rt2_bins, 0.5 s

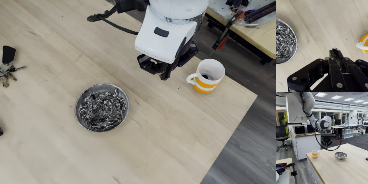R 536 179 129, -3 -2 -100, -91 41 2, 10. Camera 759 337 548, -30 -35 -89, -75 66 -1

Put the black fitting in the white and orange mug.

0 80 152 125 128 128 129 255
